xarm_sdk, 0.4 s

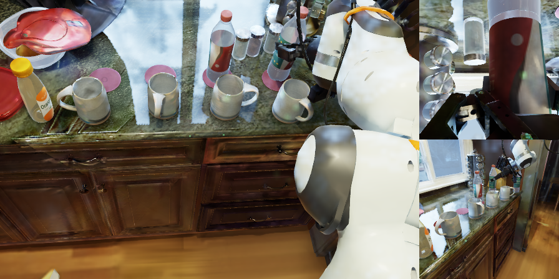R 767 -21 367, 71 48 -52, -53 85 6, 62. Camera -27 197 1091, 54 -4 -84, 7 -99 9
arm.set_servo_cartesian([766.6, -20.7, 366.8, 173.2, 58.7, -153.8])
arm.set_gripper_position(600)

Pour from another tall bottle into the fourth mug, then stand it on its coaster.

arm.set_servo_cartesian([773.4, -23.4, 352.1, 179.7, 58.3, -148.6])
arm.set_gripper_position(209)
